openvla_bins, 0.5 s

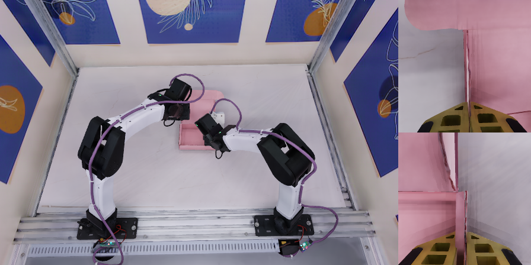R 68 11 1077, 3 -10 99, 100 0 -3, 6. L -75 -77 1052, 13 2 99, 99 2 -13, 1. Camera 955, 0 -51 -86

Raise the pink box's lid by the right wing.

130 129 129 127 129 128 0 131 131 124 148 111 128 0
